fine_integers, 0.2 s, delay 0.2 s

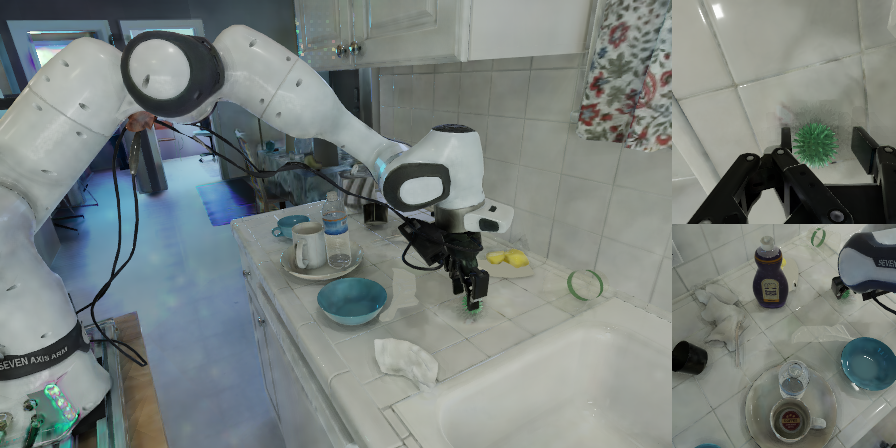R 706 -262 36, 13 -5 -99, 35 94 0, 55. Camera 165 -685 482, 47 80 -38, 85 -53 -7
70554,-26191,3573,5368,29554,-370,5513

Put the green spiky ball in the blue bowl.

71712,-26941,2366,5328,29299,-472,5471
